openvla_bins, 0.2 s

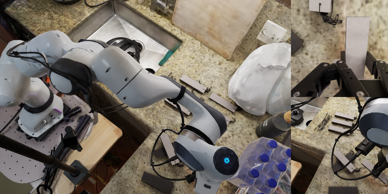R 207 296 903, 0 40 92, 90 -40 17, 34. Camera 1157, 0 -41 -91

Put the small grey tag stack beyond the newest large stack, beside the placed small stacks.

128 128 128 128 129 128 1
